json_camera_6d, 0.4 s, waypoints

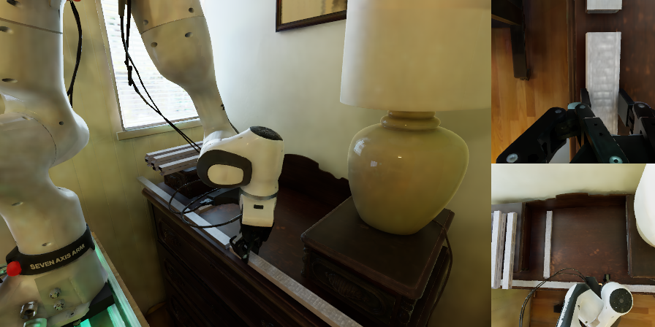R 11 243 636, -9 89 44, 72 -25 64, 32. Camera 463, -1 -94 -35
{"arm": {"position": [0.011, 0.243, 0.636], "rotation": [-0.683, -0.379, 0.624, 0.724, -0.247, 0.644], "gripper": 0.032}}

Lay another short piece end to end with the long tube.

{"arm": {"position": [0.003, 0.244, 0.648], "rotation": [-0.679, -0.386, 0.625, 0.728, -0.244, 0.641], "gripper": 0.000}}
